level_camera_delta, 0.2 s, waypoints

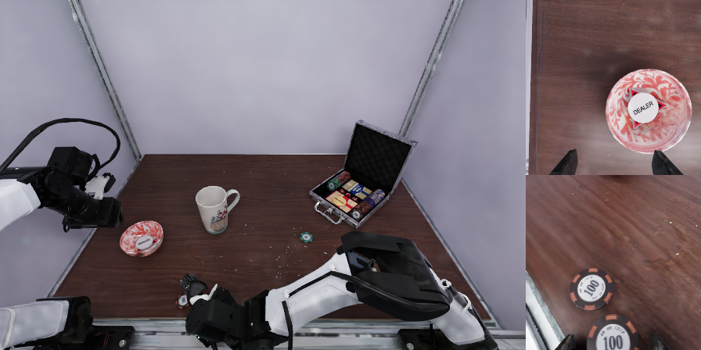R -152 636 265, -61 60 53, 64 -2 76, 57. L -400 501 420, -1 91 41, 100 0 3, 57. Camera 652, 0 63 77, 100 0 0

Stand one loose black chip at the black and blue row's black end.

R496510501498497502501 L500500500500500500499
